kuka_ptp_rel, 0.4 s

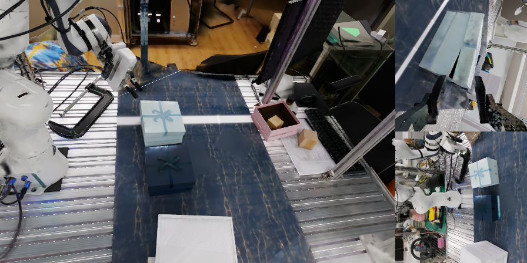R joints 54 22 15 -133 -57 95 104, 307 264 115, 57 -72 -40, 39 -19 90, 36. Camera 317 -508 773, 22 63 -74, 97 -17 15

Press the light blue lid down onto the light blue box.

PTP_REL {A1 -5.92, A2 -14.13, A3 -2.28, A4 -9.28, A5 0.53, A6 17.64, A7 -17.35}
GRIP(60.0)
